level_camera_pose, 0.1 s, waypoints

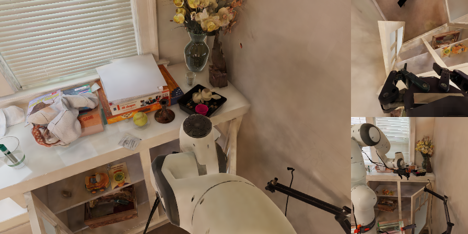R 63 722 450, 4 96 29, -100 4 0, 85. Camera 749, 0 72 69, 100 0 0
R516681363504596529400504500085

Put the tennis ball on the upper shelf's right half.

R510677368500594535400502494085
